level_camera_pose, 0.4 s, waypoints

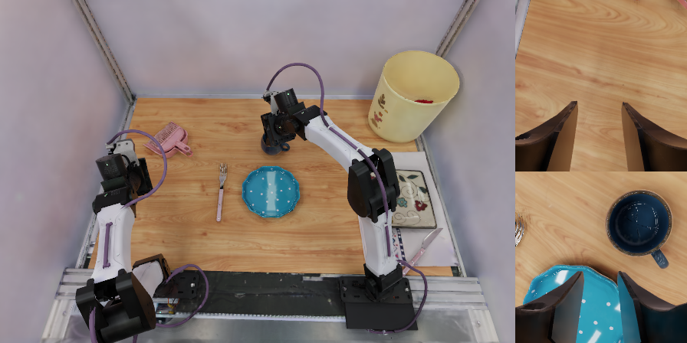R 34 835 609, -41 78 47, 87 18 46, 35. L -366 820 447, -17 66 73, 97 0 23, 42. Camera 966, -1 86 51, 100 2 0
R509709402459578547587518546035 L408705362483566573597500523042

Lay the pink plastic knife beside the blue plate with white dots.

R541705376468582547591512540040
